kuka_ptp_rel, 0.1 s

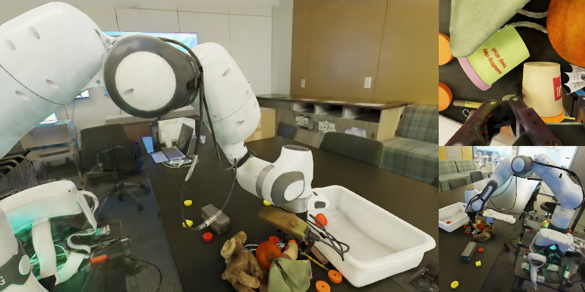R joints -13 59 12 -90 -20 148 -9, 674 -21 21, 1 0 -100, -33 94 0, 43. Camera 262 -432 552, 39 87 -30, 91 -42 -6

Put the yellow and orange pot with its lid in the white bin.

PTP_REL {A1 -0.07, A2 -0.64, A3 0.12, A4 -0.40, A5 0.06, A6 -0.19, A7 -0.02}
GRIP(2.5)
